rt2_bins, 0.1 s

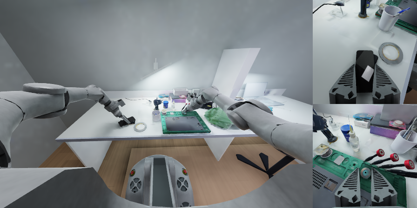R 519 -281 38, 52 24 -82, 42 -91 0, 44. L 410 296 32, 23 -38 -90, -81 -58 4, 71. Base. Camera -236 28 577, 87 -1 -50, -2 -100 0

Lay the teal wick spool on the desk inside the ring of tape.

0 128 128 128 128 128 128 162 128 128 128 128 128 128 128 128 128 128
